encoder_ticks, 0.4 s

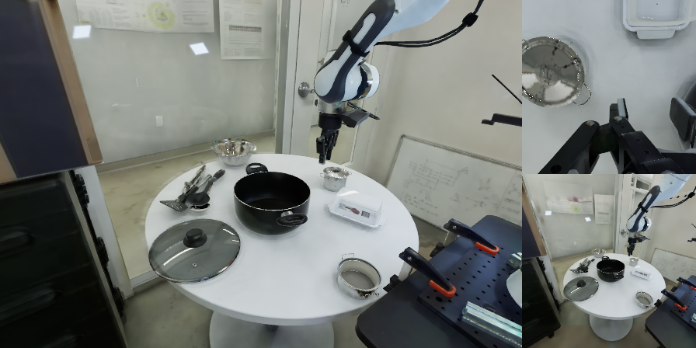R joints -8 33 0 -113 -1 146 -27, 605 -84 161, -1 0 -100, -33 94 1, 44. Camera 45 569 520, 73 -51 -45, -56 -83 2
1957,2418,2047,763,2041,3705,1740,44

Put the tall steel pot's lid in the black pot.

1860,2528,2043,922,2047,3660,1617,44
